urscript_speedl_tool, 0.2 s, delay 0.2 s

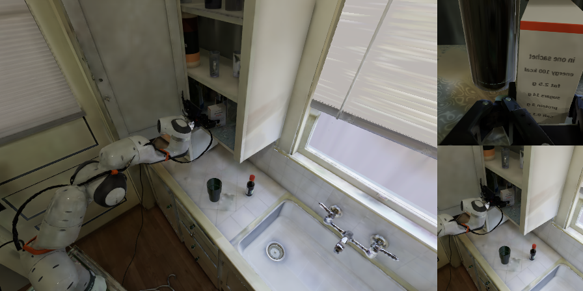R -19 666 986, 79 26 56, 58 0 -82, 51. Camera 1074, 0 66 75, 100 0 0

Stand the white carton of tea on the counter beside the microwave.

speedl(in_tool([0.002, 0.002, -0.001, 0.01, 0.00, -0.01]), a=5)
rq_move(234)
